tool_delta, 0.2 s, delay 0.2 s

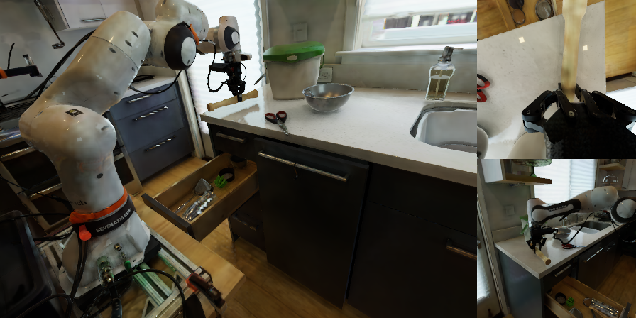R -48 326 1144, -1 100 -1, -55 1 84, 36. Camera 368, -7 50 86, 99 13 0

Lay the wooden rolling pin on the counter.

R498501516499498500464
